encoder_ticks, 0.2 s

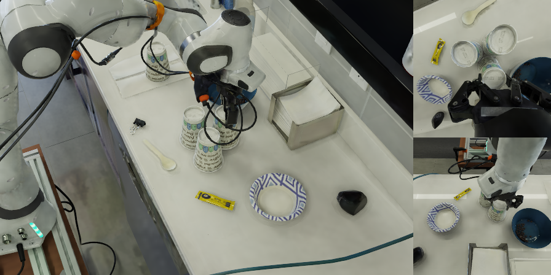R joints -6 13 3 -114 -1 127 16, 592 -31 102, -3 0 -100, 30 95 -1, 62. Camera 112 -854 1158, 29 57 -77, 90 -44 2
1984,2196,2079,752,2035,3489,2233,62

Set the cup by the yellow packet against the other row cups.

1984,2193,2079,740,2036,3511,2232,62
